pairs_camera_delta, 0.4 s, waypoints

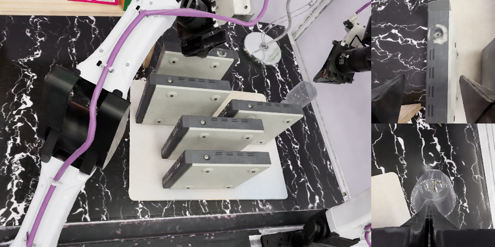R 378 -133 839, -19 -11 98, 93 29 21, 0. L 42 -190 673, 57 15 81, 7 97 -23, 64. Camera 697, 29 -44 -85

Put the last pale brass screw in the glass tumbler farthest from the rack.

R: position x=+14 y=-37 z=+75 rotation rx=+1.4 ry=-6.4 rz=-1.5 | L: position x=+1 y=-1 z=-2 rotation rx=+0.3 ry=+0.2 rz=+0.0 grip=-1
